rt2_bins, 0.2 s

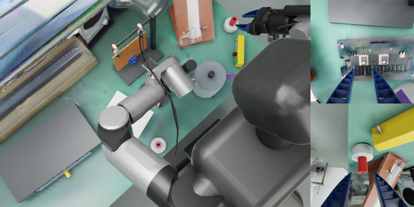R 307 -428 93, 64 13 -76, -19 98 0, 46. L 325 -3 64, 20 0 -98, 10 -99 2, 36. Camera 124 212 1202, 14 -13 -98, -67 -74 0

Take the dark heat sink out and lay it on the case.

0 128 128 128 128 128 128 140 131 128 122 128 128 128 166
